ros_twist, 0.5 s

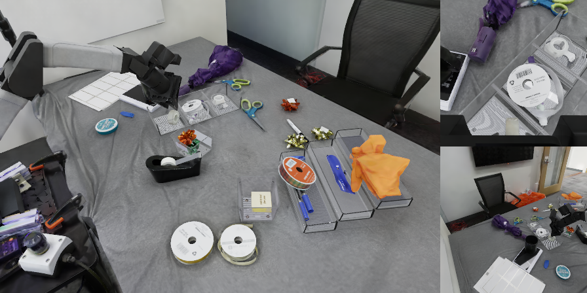R 581 57 76, 54 33 -77, 53 -85 1, 35. Camera 265 -733 624, 40 63 -67, 81 -58 -6

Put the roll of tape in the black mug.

twist: {linear: {x: -0.008, y: 0.001, z: -0.039}, angular: {x: 0.00, y: 0.06, z: 0.00}}
gripper: {position: 0.035}
